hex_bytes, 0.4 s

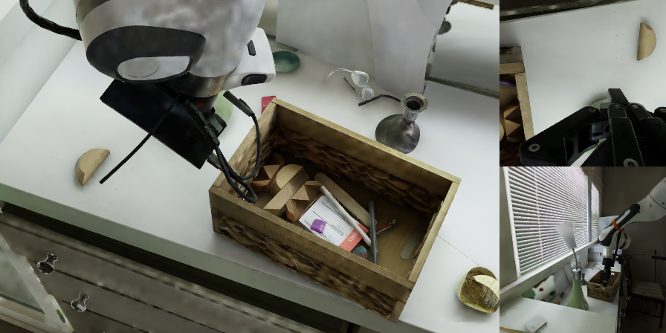R -106 709 561, -26 95 19, -82 -32 48, 2. Camera 879, 0 82 58, 100 0 0

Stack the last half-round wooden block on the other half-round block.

6913D76FB7DC8137E7FFF
